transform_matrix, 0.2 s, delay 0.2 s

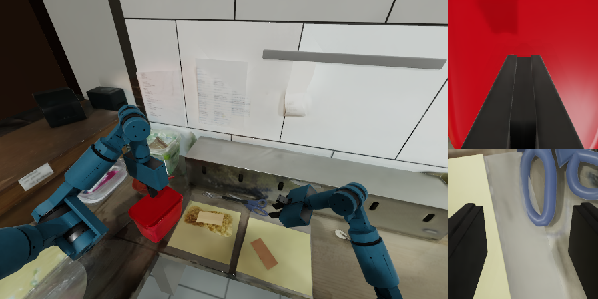R 525 -193 70, 38 52 -76, 86 -50 9, 36. L 522 248 167, 0 0 -100, -51 -86 -1, 0. Base. Camera 58 1 689, 81 0 -58, 0 -100 1
right matrix: 0.338 0.859 0.384 0.525 0.693 -0.503 0.517 -0.193 0.638 0.092 -0.765 0.070; gripper: 0.036
left matrix: 0.861 -0.508 0.004 0.522 -0.508 -0.861 0.005 0.248 0.001 -0.006 -1.000 0.167; gripper: 0.000
base: 0.000 0.000 0.000

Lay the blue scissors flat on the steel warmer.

right matrix: 0.338 0.860 0.381 0.533 0.693 -0.502 0.518 -0.190 0.637 0.089 -0.766 0.059
left matrix: 0.860 -0.510 0.004 0.526 -0.510 -0.860 0.004 0.242 0.002 -0.005 -1.000 0.180; gripper: 0.012
